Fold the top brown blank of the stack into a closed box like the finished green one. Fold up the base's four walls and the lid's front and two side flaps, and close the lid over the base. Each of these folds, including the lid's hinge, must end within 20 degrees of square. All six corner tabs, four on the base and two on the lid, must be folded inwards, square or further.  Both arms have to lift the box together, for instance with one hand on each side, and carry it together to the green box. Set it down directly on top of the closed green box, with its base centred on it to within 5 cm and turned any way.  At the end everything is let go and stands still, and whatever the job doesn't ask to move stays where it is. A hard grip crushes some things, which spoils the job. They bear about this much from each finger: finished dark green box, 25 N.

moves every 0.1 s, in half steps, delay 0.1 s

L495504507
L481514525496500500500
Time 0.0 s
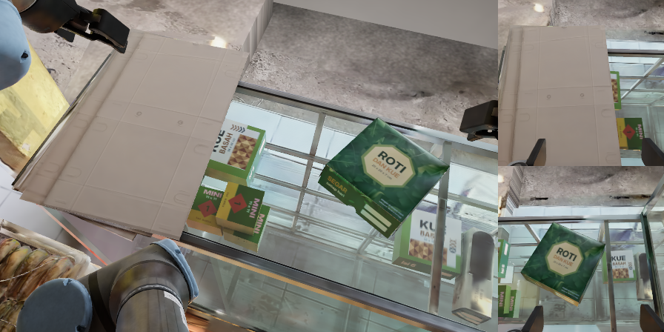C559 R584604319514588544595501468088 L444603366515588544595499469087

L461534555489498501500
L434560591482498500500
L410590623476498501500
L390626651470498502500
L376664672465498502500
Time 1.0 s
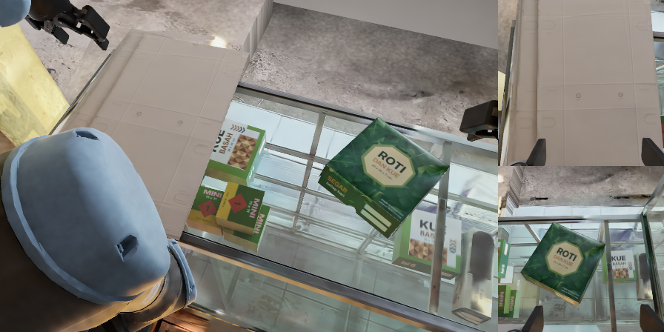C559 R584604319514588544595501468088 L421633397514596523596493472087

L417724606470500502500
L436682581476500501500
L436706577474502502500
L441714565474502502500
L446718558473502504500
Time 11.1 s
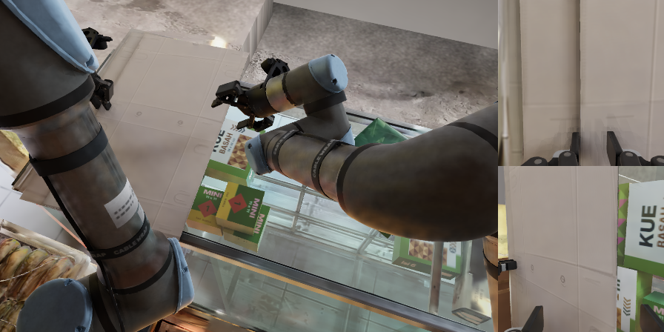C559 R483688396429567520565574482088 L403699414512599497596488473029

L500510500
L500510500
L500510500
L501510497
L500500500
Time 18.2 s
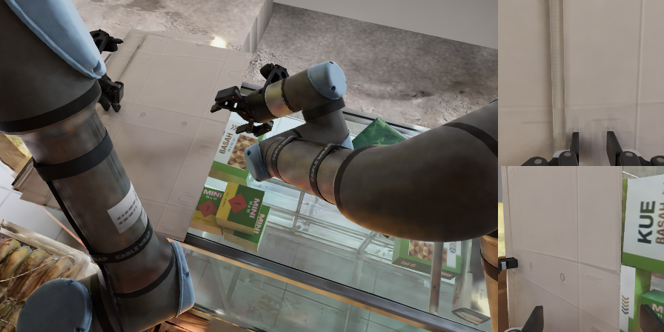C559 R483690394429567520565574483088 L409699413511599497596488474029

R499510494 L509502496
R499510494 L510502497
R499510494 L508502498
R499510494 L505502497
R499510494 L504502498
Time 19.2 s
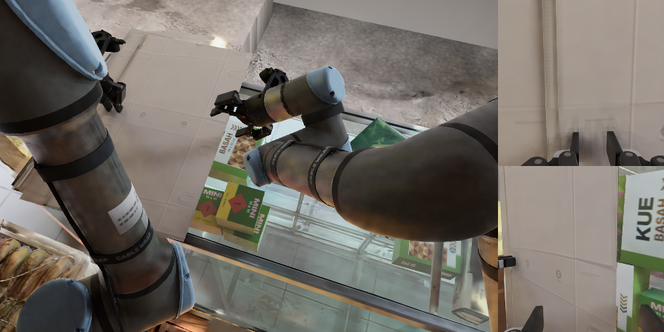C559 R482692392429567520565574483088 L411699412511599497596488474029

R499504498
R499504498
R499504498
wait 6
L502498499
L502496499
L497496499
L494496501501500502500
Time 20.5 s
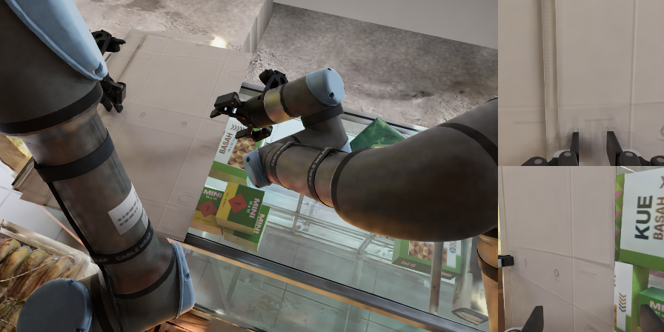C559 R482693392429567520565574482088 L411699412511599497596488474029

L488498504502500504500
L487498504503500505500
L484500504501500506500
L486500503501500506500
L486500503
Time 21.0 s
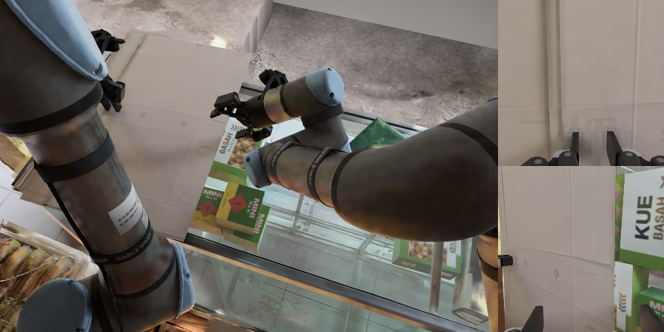C559 R482693392429567520565574482088 L410699413510600498596490473029

L487502502500500504500
L488502504500500504500
L490502503
L490502503502500504500
L490502503
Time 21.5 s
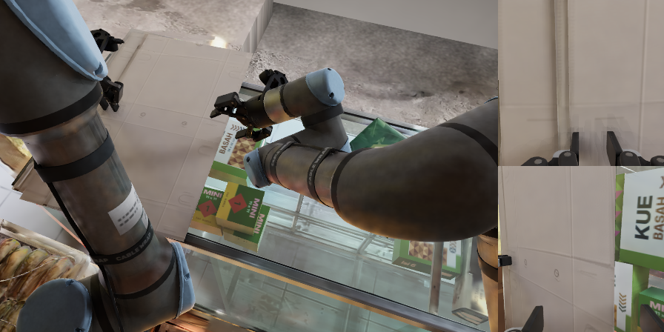C559 R482693392429567520565574482088 L408699413507600498596493473029

L490504503502500504500
L489504501
L491506500
L493506499
L496508500
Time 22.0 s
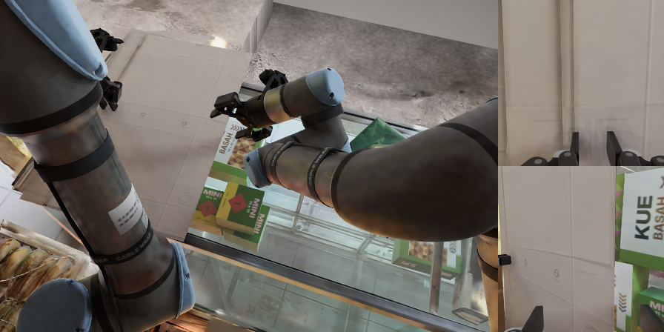C559 R482693392429567520565574482088 L407699413506600500596494473029

L497510499
L497508499
L497508499
L497506499
L497506499
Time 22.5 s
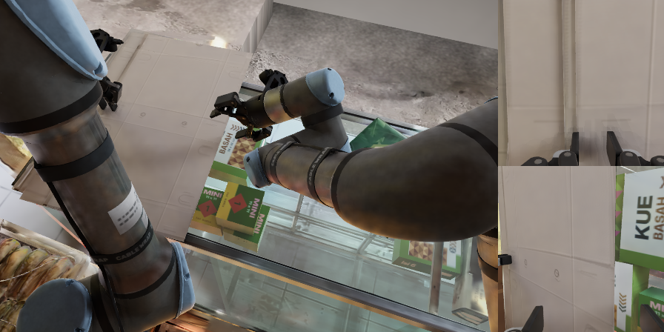C559 R482693392429567520565574482088 L407699414506600500596495473029

L497504499
L497502499
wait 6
L504500498
L508500498
L508500498
L512500496
L512500496
L513500496
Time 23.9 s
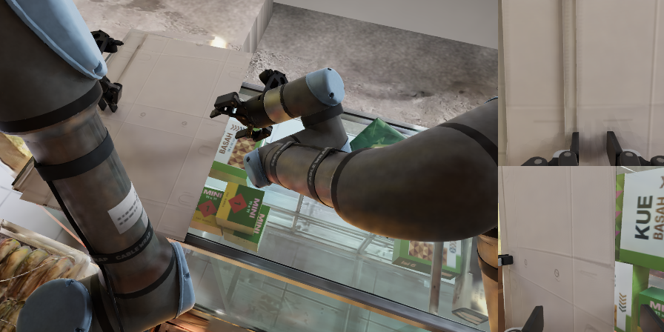C559 R482693392429567520565574482088 L407700413505600499596494473029

L513500496
L512500496
L512500496
L512500496
L512500496
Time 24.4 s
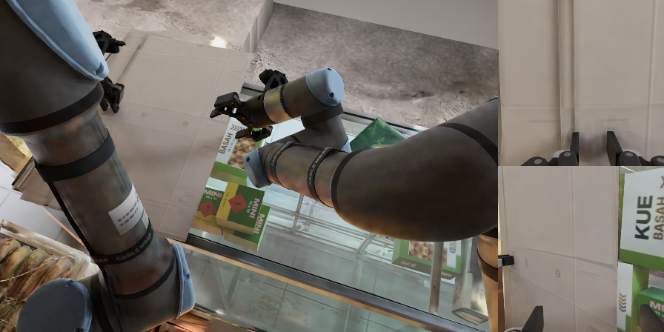C559 R482693392429567520565574482088 L408700413505600499596495473029

L512500496
L512500496
L512500496
L512500496
L512500496
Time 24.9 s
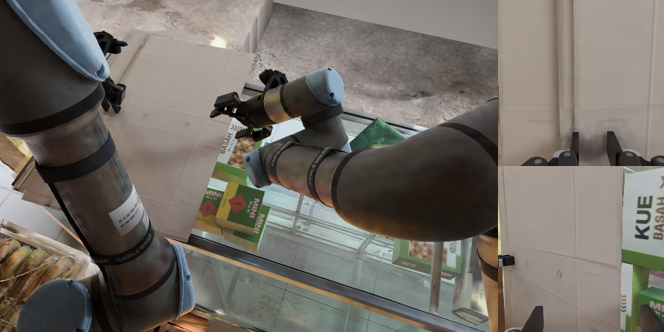C559 R482693392429567520565574482088 L409700413505600499596495473029

L512500496
L512498496
L510498497
L508500498
L506500499
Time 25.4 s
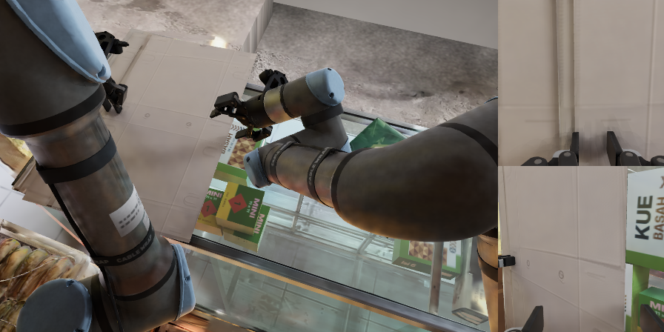C559 R482693392429567520565574482088 L410700412505600499596495473029

L505500497
L505500497
L504500498
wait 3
R500502500
R500504500
R500506500
R500506500
R500508500
R500510500
R500512500
R500512500
R500512500
R500512500
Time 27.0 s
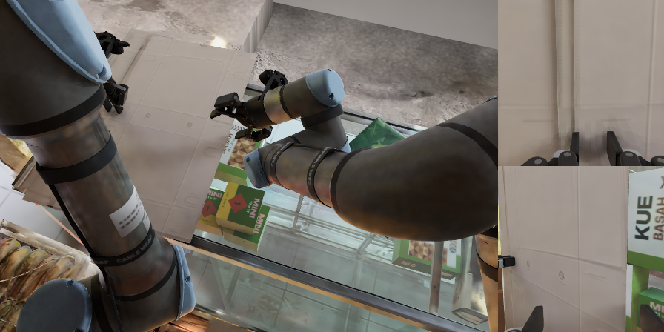C559 R482693392429567520565574483088 L411700412505600499596495473029

R500512500
R500512500
R500512500
R500512500
R500512500
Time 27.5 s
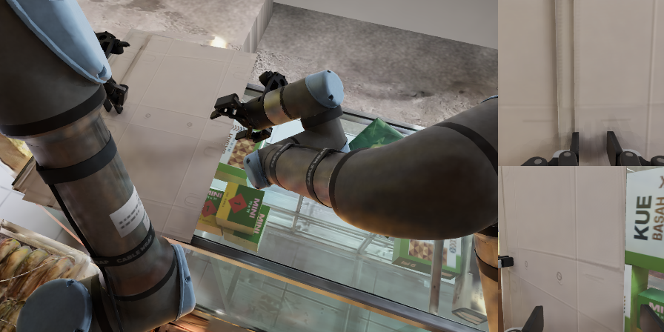C559 R482694392429567520565574483088 L411700412505600499596495473029

R500512500
R500512500
R500512500
R500512500
R500512500
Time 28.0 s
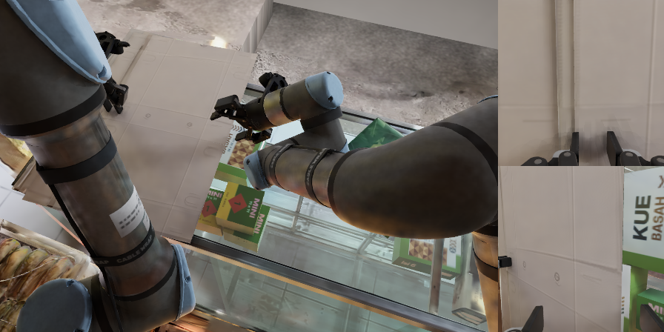C559 R482695392429567520565574483088 L411700412505600499596495473029

R500512500
R500512500
R500512500
R500514500
R500514500
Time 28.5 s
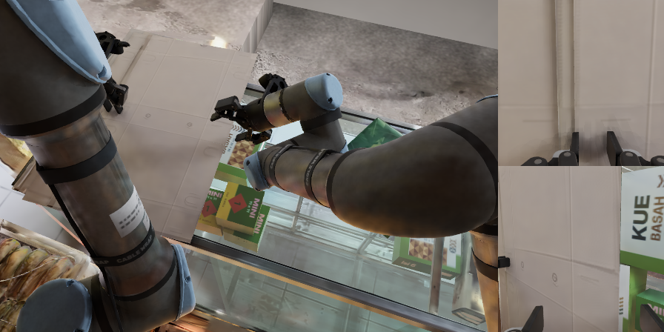C559 R482696392429567520565574483088 L411700412505600499596495473029

R500514500
R500512500
R502514499
R500500500
hold
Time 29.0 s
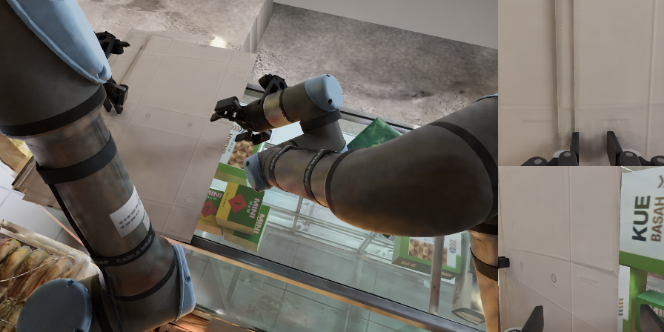C559 R482697392428567520565574483088 L411700412505600499596495473029

R500498500
R502496499
R500494500
R500494500
R500496500
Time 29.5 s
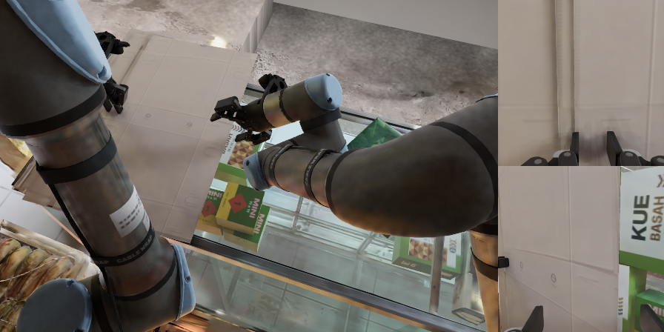C559 R482696392429567520565574482088 L411700412505600499596495473029

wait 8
R492500502
R486500503
R479502506
R474502506
R472506507501500502500
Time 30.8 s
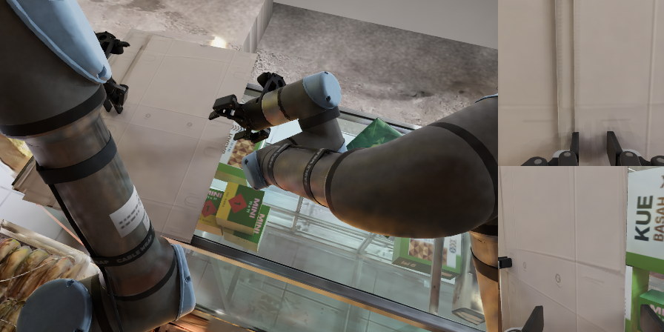C559 R481695393429567520565574483088 L411700412505600499596495473029

R470508506
R470496506
R470482508
R464456509
R458434510
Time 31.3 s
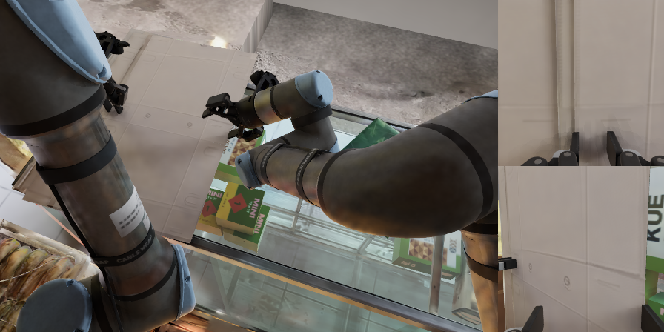C559 R476695394428567520564575483088 L411700412505600499596495473029

R445420514
R435418517
R435436517
R439454517
R445470514
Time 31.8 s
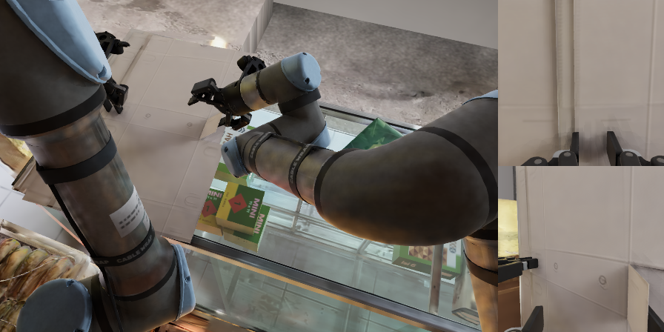C559 R469685396428567520564575483088 L411700412505600499596495473029

R449480514
R459490512
R459504512
R461512511
R458518510
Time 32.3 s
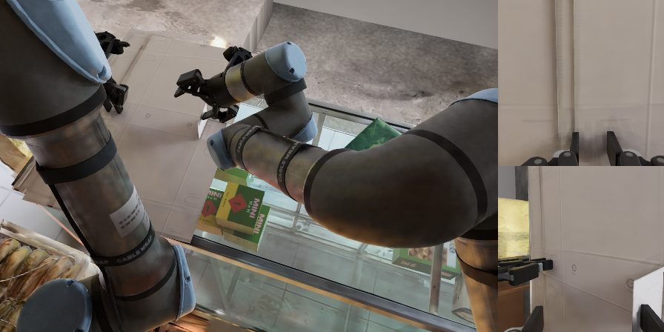C559 R461681398428566520564575483088 L411700412505600499596495473029

R456520511
R462520510
R484516504
R505512497
R525510492
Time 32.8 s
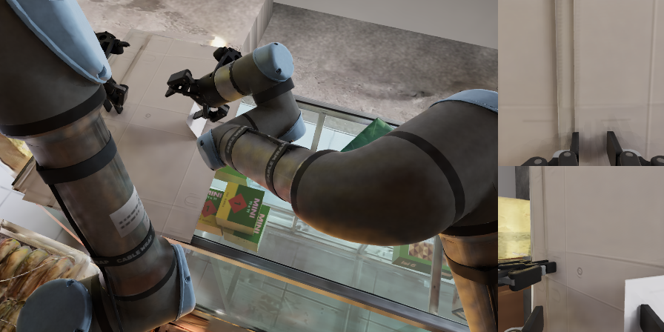C559 R456683400428566520564575483088 L411700412505600499596495473029

R537508488
R543502487
R543498487
R545498487
R547498487
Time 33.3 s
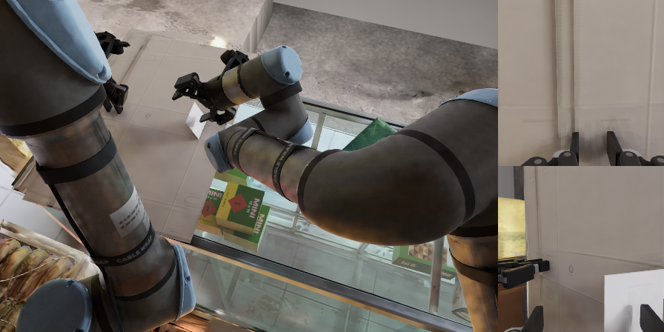C559 R461684398428567520564575483088 L411700412505600499596495473029

R547498487
R549498487
R549498487
R545498487
R534500479498496501500
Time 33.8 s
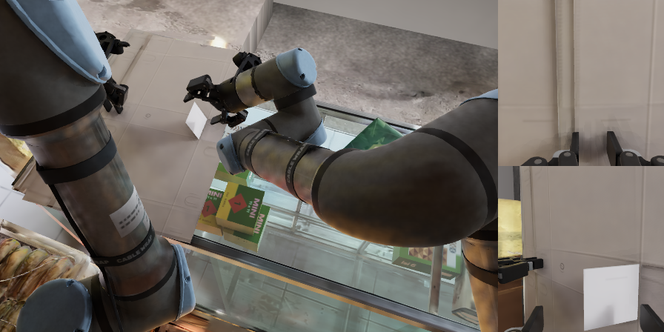C559 R468683396428567520564575483088 L411700412505600499596495473029

R521502470499492503500
R512504461499490503500
R504506455499488503500
R500504451499486503500
R497504450499484503500
